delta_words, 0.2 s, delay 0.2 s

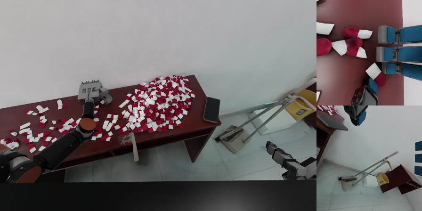R 488 558 220, 0 61 79, -100 -1 0, 141, tips -102 -34 150, -163 -200 127, -135 -219 125, -105 -237 123. L -323 702 564, 0 100 0, -70 0 71, 8, tips -98 70 133, -92 103 128, -53 96 104, -28 110 95. Base. Camera 712, 0 80 60, 100 0 0

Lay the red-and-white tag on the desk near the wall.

R right 0 open 1t500500500i500500500m500500500r500500500 L right 0 tipaway 0 open 25t499497502i496506504m484528526r487526529 B500500500
